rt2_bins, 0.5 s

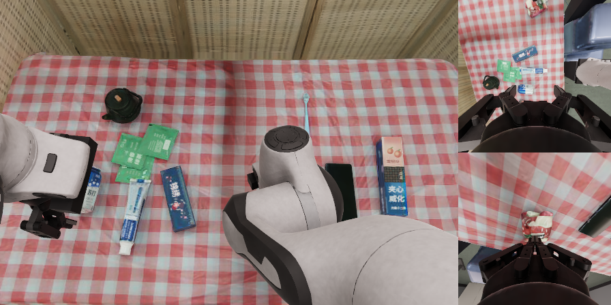R 354 -121 74, -29 -14 -95, 45 -89 -1, 1. L 338 250 324, 4 -2 -100, -100 -1 -4, 85. Camera 233 -7 846, 37 3 -93, 11 -99 1

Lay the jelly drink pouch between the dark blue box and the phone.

0 97 108 123 126 131 126 135 128 128 128 128 128 128 0
